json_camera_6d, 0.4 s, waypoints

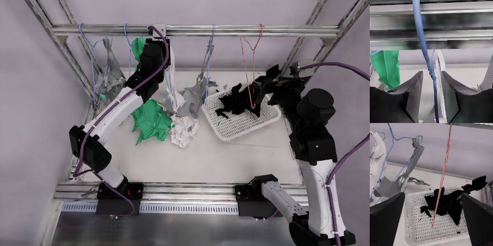R 269 -135 648, -22 -84 49, 98 -19 11, 88. L -94 -293 793, 2 -85 53, 100 3 1, 30. Camera 957, -1 -50 -87
{"right": {"position": [0.269, -0.135, 0.648], "rotation": [-0.006, -0.505, -0.863, 0.975, -0.194, 0.106], "gripper": 0.088}, "left": {"position": [-0.094, -0.293, 0.793], "rotation": [0.019, -0.531, -0.847, 1.000, 0.026, 0.007], "gripper": 0.030}}

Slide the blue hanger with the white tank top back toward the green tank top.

{"right": {"position": [0.269, -0.135, 0.648], "rotation": [-0.005, -0.506, -0.863, 0.975, -0.193, 0.107], "gripper": 0.088}, "left": {"position": [-0.096, -0.259, 0.745], "rotation": [-0.006, -0.512, -0.859, 1.000, 0.015, -0.016], "gripper": 0.031}}
